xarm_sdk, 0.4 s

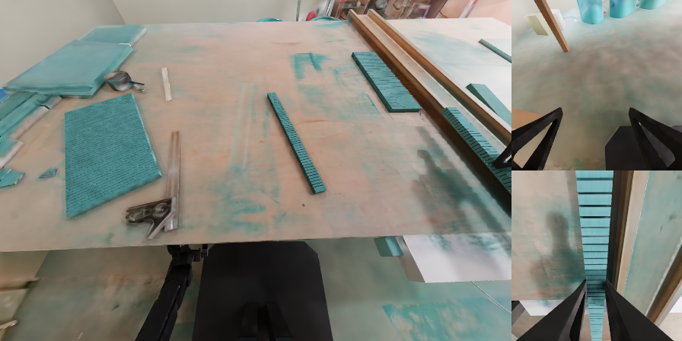R 403 -529 75, 0 0 -100, 1 -100 0, 26. L 303 298 -350, 84 8 -53, 0 -99 -15, 100. Base. Camera 220 25 362, 50 0 -87, 0 -100 0
right.set_servo_cartesian([403.2, -528.6, 75.4, 179.8, 0.2, 0.7])
right.set_gripper_position(219)
left.set_servo_cartesian([303.1, 298.0, -349.8, -163.8, -56.5, -13.5])
left.set_gripper_position(846)
base.move(0.0, 0.0, 0.0)

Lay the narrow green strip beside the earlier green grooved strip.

right.set_servo_cartesian([409.4, -524.7, 83.8, 177.1, 1.8, 0.2])
right.set_gripper_position(126)
left.set_servo_cartesian([303.1, 298.1, -349.8, -163.7, -56.5, -13.5])
left.set_gripper_position(845)
